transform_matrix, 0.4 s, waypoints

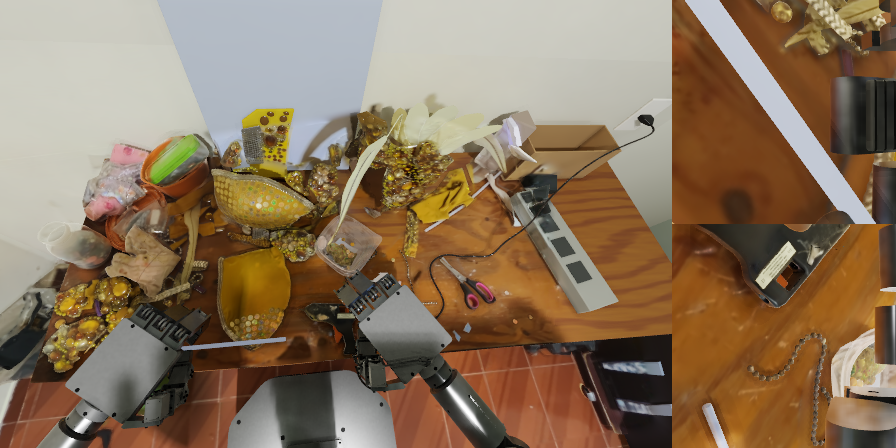R 374 -86 122, 18 18 -97, -98 -7 -19, 24, tips -60 -74 131, -63 -103 127, -39 -120 126, -6 -90 65. L 363 222 82, 7 -17 -98, 98 -19 10, 0, tips -58 98 110, -55 110 109, -23 105 98, -11 105 32. Camera 304 17 674, 43 -12 -90, -9 -99 9
right matrix: 0.099 -0.980 0.175 0.374 -0.981 -0.066 0.185 -0.086 -0.170 -0.190 -0.967 0.122; gripper: 0.024; thumb: -0.060 -0.074 0.131; index: -0.063 -0.103 0.127; middle: -0.039 -0.120 0.126; ring: -0.006 -0.090 0.065
left matrix: 0.200 0.977 0.067 0.363 0.968 -0.187 -0.165 0.222 -0.149 0.098 -0.984 0.082; gripper: 0.000; thumb: -0.058 0.098 0.110; index: -0.055 0.110 0.109; middle: -0.023 0.105 0.098; ring: -0.011 0.105 0.032

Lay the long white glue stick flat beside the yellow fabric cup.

right matrix: 0.099 -0.979 0.175 0.374 -0.981 -0.066 0.185 -0.086 -0.169 -0.190 -0.967 0.122; gripper: 0.026; thumb: -0.060 -0.074 0.130; index: -0.063 -0.102 0.126
left matrix: 0.221 0.973 0.064 0.356 0.967 -0.210 -0.145 0.248 -0.128 0.094 -0.987 0.050; index: -0.055 0.109 0.109
